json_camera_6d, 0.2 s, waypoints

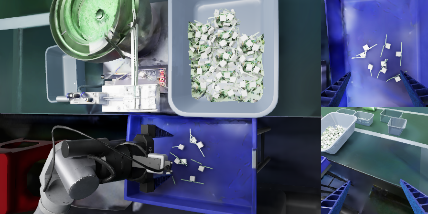R 461 83 509, -4 -72 69, 85 -39 -36, 103. L 25 129 893, 78 1 62, -2 100 1, 103. Camera 856, -41 -2 -91
{"right": {"position": [0.461, 0.083, 0.509], "rotation": [-0.529, -0.574, -0.626, 0.848, -0.389, -0.360], "gripper": 0.103}, "left": {"position": [0.025, 0.129, 0.893], "rotation": [0.623, 0.022, -0.782, -0.022, 1.000, 0.011], "gripper": 0.103}}

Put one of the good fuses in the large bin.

{"right": {"position": [0.461, 0.083, 0.509], "rotation": [-0.529, -0.574, -0.626, 0.848, -0.389, -0.360], "gripper": 0.103}, "left": {"position": [0.044, 0.125, 0.893], "rotation": [0.723, 0.353, -0.595, -0.285, 0.936, 0.208], "gripper": 0.103}}
